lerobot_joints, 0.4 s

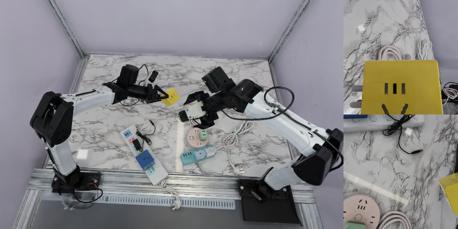R joints 45 91 86 -56 -22 -70, 230 -85 229, 6 58 -81, 85 40 34, 87. L joints -31 111 74 -2 46 -39, 358 37 149, 9 -89 -44, -31 -45 84, 58. Camera -114 -29 872, 47 3 -88, 4 -100 -1
{"right_j1.pos": 45.1, "right_j2.pos": 91.1, "right_j3.pos": 86.4, "right_j4.pos": -56.4, "right_j5.pos": -21.8, "right_j6.pos": -70.2, "right_grip.pos": 92, "left_j1.pos": -31.1, "left_j2.pos": 111.5, "left_j3.pos": 74.0, "left_j4.pos": -2.5, "left_j5.pos": 46.0, "left_j6.pos": -39.3, "left_grip.pos": 61}

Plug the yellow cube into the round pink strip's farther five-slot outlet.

{"right_j1.pos": 45.1, "right_j2.pos": 91.1, "right_j3.pos": 86.4, "right_j4.pos": -56.4, "right_j5.pos": -21.8, "right_j6.pos": -70.2, "right_grip.pos": 92, "left_j1.pos": -36.4, "left_j2.pos": 108.5, "left_j3.pos": 70.2, "left_j4.pos": 4.1, "left_j5.pos": 56.3, "left_j6.pos": -46.7, "left_grip.pos": 18}
